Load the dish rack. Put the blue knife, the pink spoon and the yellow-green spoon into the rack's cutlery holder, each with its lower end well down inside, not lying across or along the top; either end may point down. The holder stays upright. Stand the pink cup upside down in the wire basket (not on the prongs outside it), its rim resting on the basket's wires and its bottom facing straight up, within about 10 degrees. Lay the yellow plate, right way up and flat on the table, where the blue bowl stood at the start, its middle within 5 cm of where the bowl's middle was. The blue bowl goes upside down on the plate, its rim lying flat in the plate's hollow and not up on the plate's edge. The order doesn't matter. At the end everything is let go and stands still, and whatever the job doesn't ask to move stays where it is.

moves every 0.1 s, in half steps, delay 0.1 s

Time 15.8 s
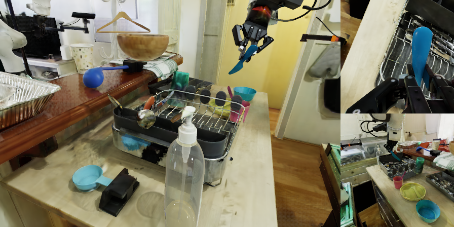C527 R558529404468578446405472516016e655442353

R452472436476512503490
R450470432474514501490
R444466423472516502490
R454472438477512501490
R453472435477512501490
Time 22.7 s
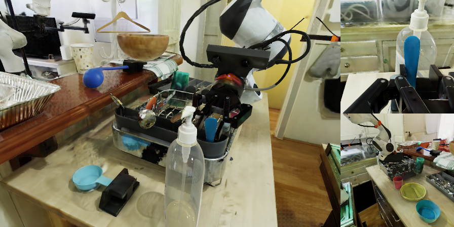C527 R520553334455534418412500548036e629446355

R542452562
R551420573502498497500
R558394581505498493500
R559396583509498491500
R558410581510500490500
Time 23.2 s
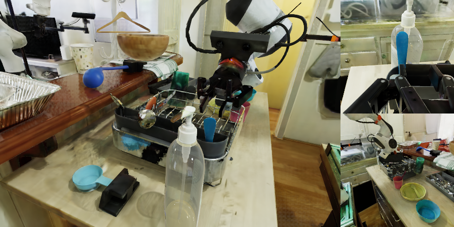C527 R524545348455538419413500549036e635445356

R559432576510500490500
R549456552507498490500
R549470555507498490500
R549476559508498489500
R552478571509498487500
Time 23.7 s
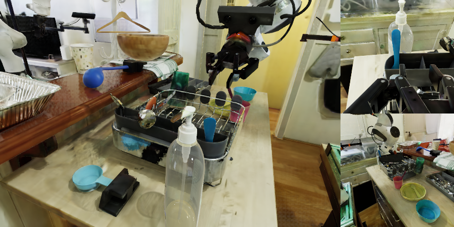C527 R530536363455546424414501551036e644443354

R547476558507498490500
R548478561507498490500
R548482564507498490500
R551486573508498489500
R546486560505498489500
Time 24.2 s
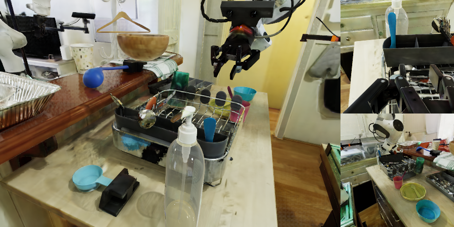C527 R536535377456554428415502553036e646443355

R546490562505498489505
R546496567508496489505
R547500575509496487500
R539500562506496487500
R540504565506498487500
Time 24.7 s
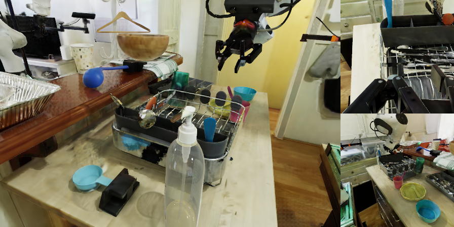C527 R543534391458562434416502555041e646443357

R542508569506498487500
R545510578508498486500
R538508564504498488500
R539510567505498489500
R541514571506498487500
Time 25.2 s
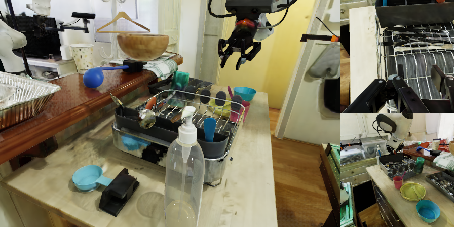C527 R548536405459568439418502557041e645443360

R545516578508498486500
R538512564506498487500
R540514565506498487500
R540518568508496489500
R543522577509498487500
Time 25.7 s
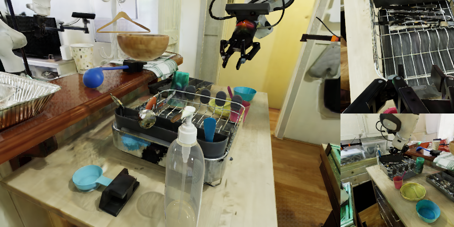C527 R553539418462574445420503559041e642445363

R537518565507498490500
R537522568508498489500
R538528571510496490500
R541532581513496489500
R535528569511496491500
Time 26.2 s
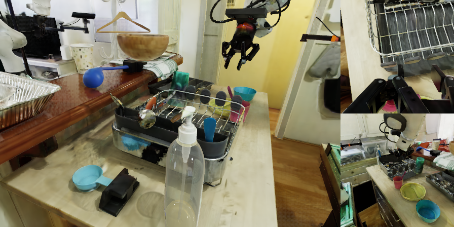C527 R559543431465580450421504562041e639446368

R535532572511498491500
R536536574513498489500
R539540584514498490500
R533534568511496491500
R535538569511496491500
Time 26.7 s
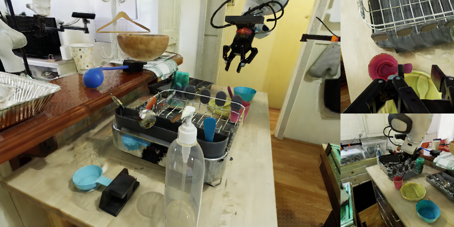C527 R564549445468585457423504564041e635449373

R533542570513498489500
R538550578515498489500
R532542565511498491500
R532548562511498491500
R530556561513498489500
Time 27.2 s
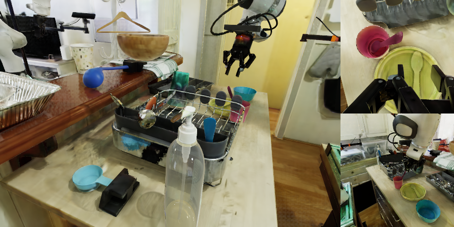C527 R569557457471589464425503566041e631452378

R532562562514498490500
R529552552511496491500
R525552540510496493500
R521546532509496491500
R519542526509496491500
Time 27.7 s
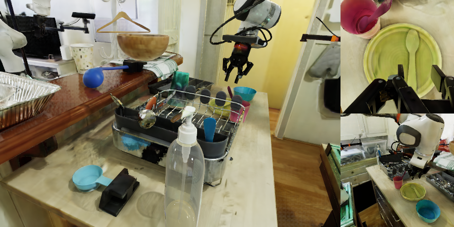C527 R572568466474592471427501568041e627456382

R516538519507496493500
R514532515506494495500
R514524512506494495500
R511520508505494496500
R511518505505494496500
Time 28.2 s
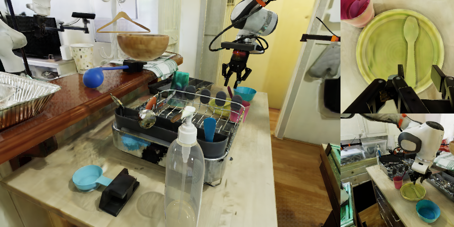C527 R573575470477594475428501569041e625459385

R511518505505494496500
R510518503505496496500
R510514500503494495500
R508508496502494497500
R508504496502494497500
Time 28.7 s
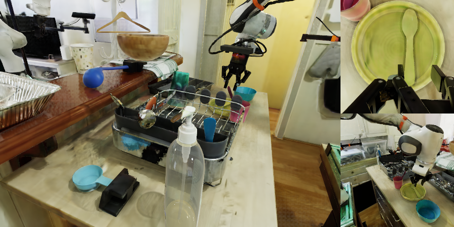C527 R574578471478595477428500569041e624460386

R508500496501494498500
R509500494501494498500
R507500493501494498500
R507500493
R507500493
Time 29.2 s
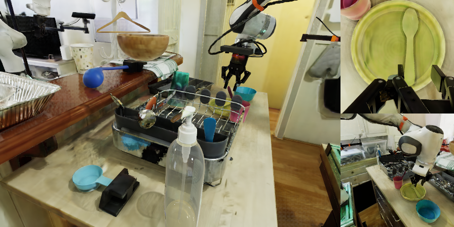C527 R574578472478595477427500568041e623460386

R506500495
R506498495
R505498496
R502496497
R502496497
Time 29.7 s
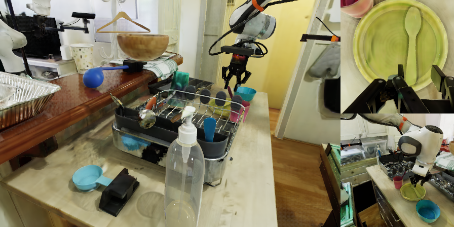C527 R575579471479595477426500567041e623460385

R500496497
R500496497
R500496497
R500496497
R500496497
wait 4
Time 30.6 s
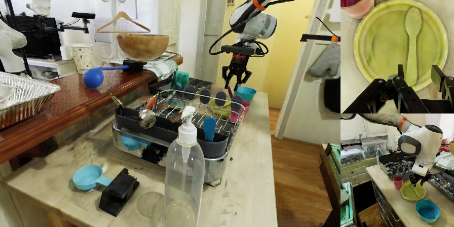C527 R575578471479595477426500567041e623460385

hold
R494530498
R491560496
R488568499
R483586503502504501500
R479596505
R480588508
R481578509
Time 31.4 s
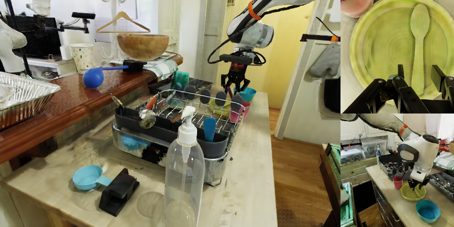C527 R574589468480595477426501568041e621462387

R485552511
R487532515
R488516516
R488510516
R488510516
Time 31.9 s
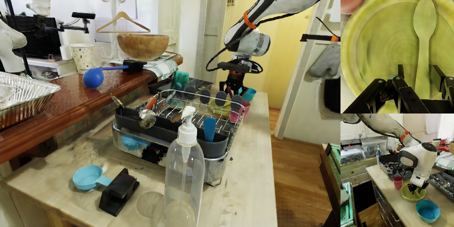C527 R574596467481595477426502568041e618465389

R488510516
R490512515500502503460
R494510513499500502460
R495508511500500500461
R495506507500500500471
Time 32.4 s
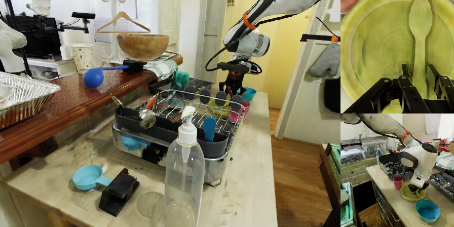C527 R573597469479595477427500568025e618466390

R498502503500500500480
R498500499500500500482
R500502497500500500482
R500502497498500499482
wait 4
R501482498
R501462498
R502422497
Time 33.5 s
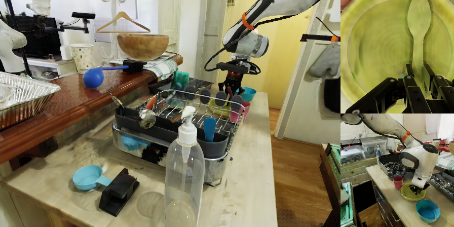C527 R572597470479595478427500568018e618466390

R503384495
R509392494
R511416491
R515450486
R516474484
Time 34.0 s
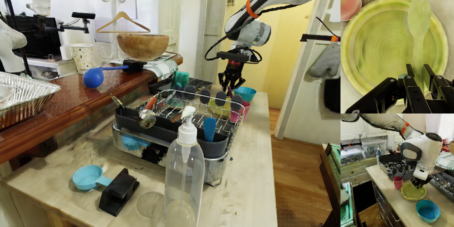C527 R570584471477595477427498568018e620463388

R516484484
R516486484
R513484485
R509486487
R505488489
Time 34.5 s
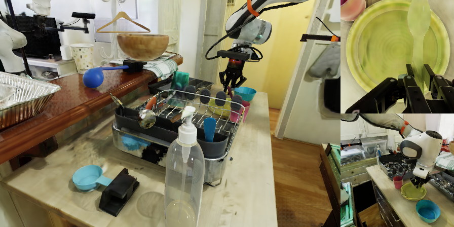C527 R572583471479595477427501568018e621462387

R505494493
R502498497
hold
hold
R498504503
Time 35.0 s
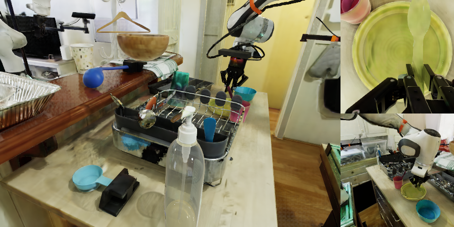C527 R572582469479595477427501569018e622460385

R498502503
R498502503
R498502503
R498502503
R498502503
R498502503
R489466485503484507490
R481430464501468513490
R474410447502454518490
R473400434501448520490
R477410429501446523490
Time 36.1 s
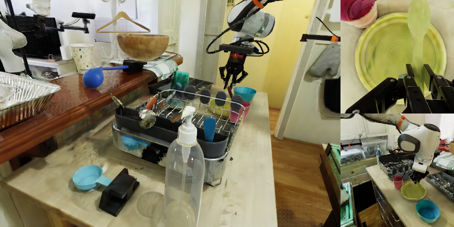C527 R569575466478594475418497558018e624458383

R479424426501446523490
R480436424500446524490
R480442424501446523490
R480446424501446526490
R478446423501446526490
